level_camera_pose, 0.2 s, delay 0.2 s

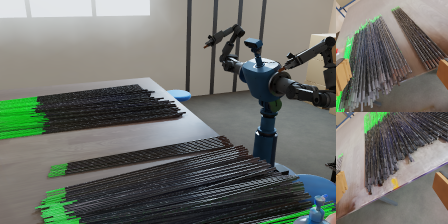R 304 340 2492, -84 45 -32, -5 51 86, 68. L 589 331 1548, -86 43 -27, -9 41 91, 68. Base. Camera 770, 0 34 94, 100 0 0
R576585873416545468495551586068 L647583637414543473491541591068 B500500500

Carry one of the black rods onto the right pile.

L647583637414542473491541591068 B516488497
